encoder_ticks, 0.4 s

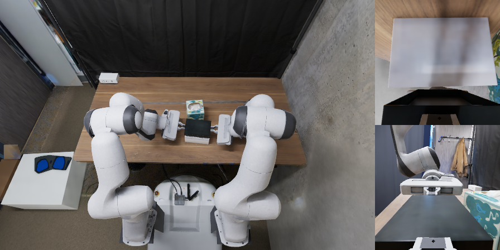R joints -7 32 -6 -131 84 97 -120, 476 -164 113, 15 97 -19, 99 -15 3, 0. L joints 9 38 -14 -120 -79 106 22, 493 19 110, -11 -98 -19, 99 -11 2, 0. Camera -148 -31 1191, 52 2 -86, 1 -100 -2
1963,2413,1984,562,3009,3147,687,0,2145,2483,1892,680,1151,3256,2304,0

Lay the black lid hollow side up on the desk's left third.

1977,2366,2003,544,3004,3119,831,0,2142,2436,1868,652,1127,3231,2170,0
